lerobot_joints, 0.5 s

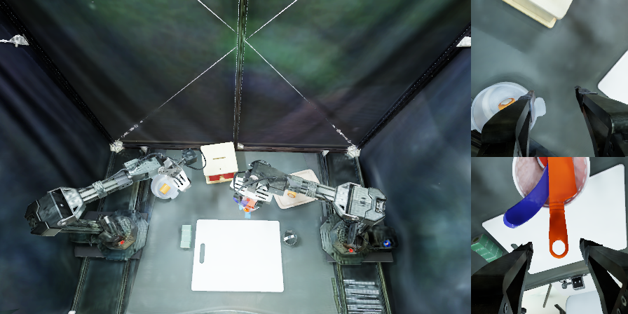R joints -20 13 -9 10 86 92, 95 -49 195, -15 5 -99, -36 -93 1, 49. L joints 39 -13 31 -4 55 -2, 194 210 150, 11 -25 -96, -74 -67 9, 46. Camera -165 8 1134, 44 -1 -90, 2 -100 2
{"right_j1.pos": -19.9, "right_j2.pos": 13.0, "right_j3.pos": -9.4, "right_j4.pos": 9.7, "right_j5.pos": 85.7, "right_j6.pos": 92.2, "right_grip.pos": 79, "left_j1.pos": 38.9, "left_j2.pos": -13.3, "left_j3.pos": 31.2, "left_j4.pos": -4.5, "left_j5.pos": 55.4, "left_j6.pos": -2.5, "left_grip.pos": 74}

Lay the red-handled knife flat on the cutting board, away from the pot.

{"right_j1.pos": -19.0, "right_j2.pos": 13.7, "right_j3.pos": -3.2, "right_j4.pos": 9.6, "right_j5.pos": 79.5, "right_j6.pos": 90.9, "right_grip.pos": 78, "left_j1.pos": 38.9, "left_j2.pos": -13.3, "left_j3.pos": 31.2, "left_j4.pos": -4.5, "left_j5.pos": 55.4, "left_j6.pos": -2.5, "left_grip.pos": 75}
